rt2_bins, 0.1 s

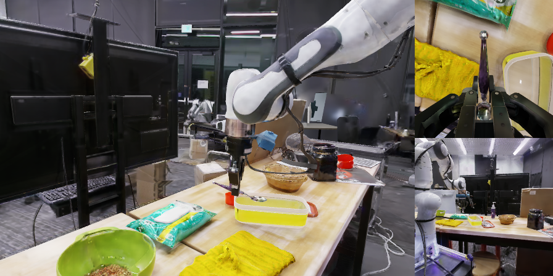R 511 114 134, 4 -1 -100, 59 -81 3, 14. Camera -21 611 420, 80 -58 -18, -58 -81 3

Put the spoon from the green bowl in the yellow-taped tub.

0 128 119 127 127 130 130 255
